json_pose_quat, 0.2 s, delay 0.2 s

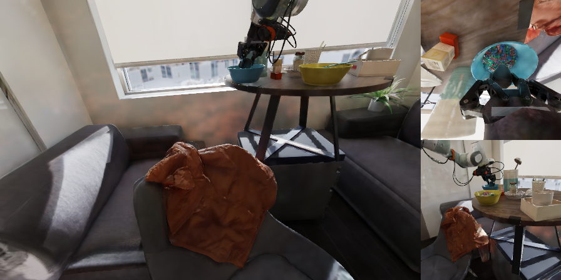R 846 -42 79, 47 -2 -88, 4 100 0, 53. Camera 177 522 148, 78 -41 -47, -49 -87 -6
{"arm": {"position": [0.846, -0.042, 0.079], "rotation": [0.242, 0.021, 0.970, -0.004], "gripper": 0.053}}

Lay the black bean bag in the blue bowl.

{"arm": {"position": [0.844, -0.040, 0.066], "rotation": [0.240, 0.020, 0.971, -0.003], "gripper": 0.013}}
